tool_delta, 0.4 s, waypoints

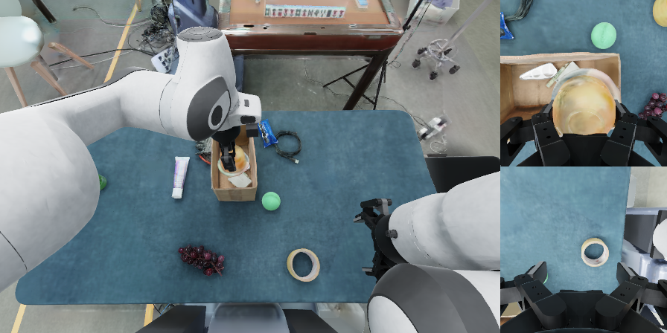R 229 459 24, -2 100 -2, -1 -2 -100, 85. L -50 546 258, 8 98 -17, 4 -17 -98, 62. Camera 765, 0 92 39, 100 0 0

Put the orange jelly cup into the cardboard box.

L491482614500500499460
